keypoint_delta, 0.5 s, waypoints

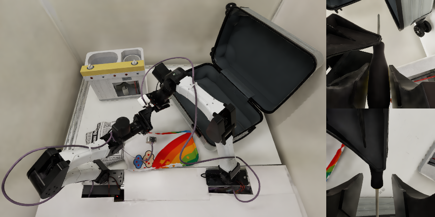R -57 745 474, -58 80 -16, -59 -27 76, 45. L -84 750 454, 75 19 64, -33 94 10, 27. Camera 949, -2 85 53, 100 2 0

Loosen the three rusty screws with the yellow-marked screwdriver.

R532467519486496487488489545 L491502498503471503485521509
